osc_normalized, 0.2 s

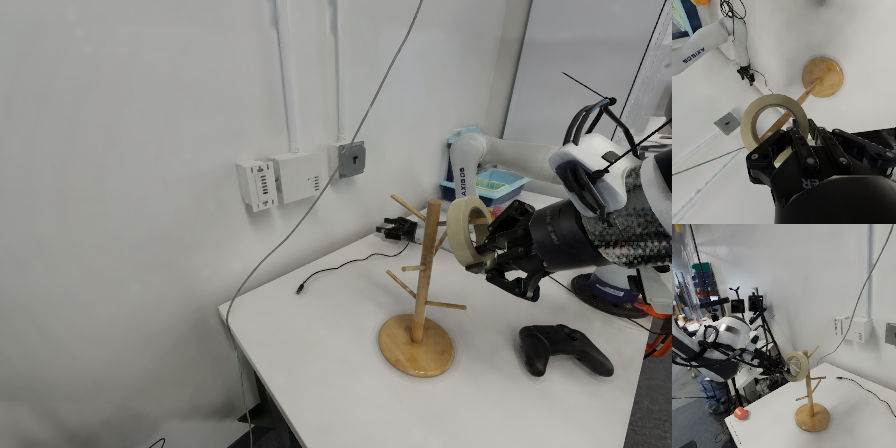R 581 89 284, 72 -17 -68, -41 68 -61, 22. Camera 442 469 525, 70 -55 -44, -63 -78 -3

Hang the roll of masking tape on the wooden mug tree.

[0.024, 0.005, -0.015, 0.000, 0.000, 0.000, 1.00]
